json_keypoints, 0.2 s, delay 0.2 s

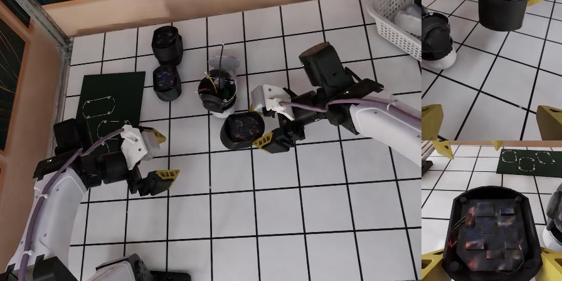R 317 67 130, -16 89 -42, 98 17 0, 60. L 253 246 134, 40 -74 -54, -88 -47 -2, 73. Camera -10 -20 877, 36 22 -91, 8 -98 -20
{"right": {"points": [336.0, -39.8, 180.5, 277.6, 60.4, 130.1, 356.1, 74.3, 129.8]}, "left": {"points": [204.5, 335.0, 198.7, 212.1, 224.5, 133.3, 294.0, 268.1, 134.9]}}

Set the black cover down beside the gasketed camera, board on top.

{"right": {"points": [369.1, -57.0, 154.4, 341.1, 53.0, 104.3, 403.9, 51.0, 104.2]}, "left": {"points": [223.6, 374.7, 195.2, 248.9, 272.2, 123.9, 317.1, 323.3, 125.7]}}
